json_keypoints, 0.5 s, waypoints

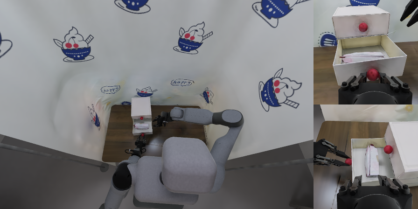R 407 100 225, 0 57 -82, 100 7 5, 41. L 327 191 122, 88 -6 -47, -7 -100 0, 29. Camera -10 60 1362, 47 2 -88, 6 -100 2
{"right": {"points": [406.8, 31.4, 323.2, 376.8, 98.4, 223.5, 437.7, 102.4, 226.5]}, "left": {"points": [222.0, 199.2, 178.8, 325.7, 167.3, 122.2, 329.2, 215.7, 122.0]}}

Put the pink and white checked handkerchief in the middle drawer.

{"right": {"points": [406.9, 31.4, 323.2, 376.1, 98.3, 223.5, 438.2, 102.4, 226.5]}, "left": {"points": [327.3, 214.8, 178.7, 431.5, 188.1, 122.2, 434.2, 226.1, 122.1]}}
